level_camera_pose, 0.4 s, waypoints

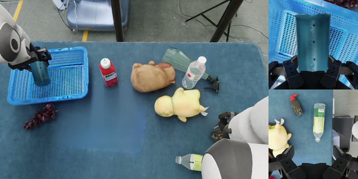R 231 566 68, -1 100 -2, -8 -2 -100, 85. L -420 697 407, 0 100 -1, -92 0 -40, 54. Camera 860, -2 92 39, 100 2 0
R558642267499600498492498400085 L395674352500600499408500460054

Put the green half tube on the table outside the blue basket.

L424673324500600499409500459014
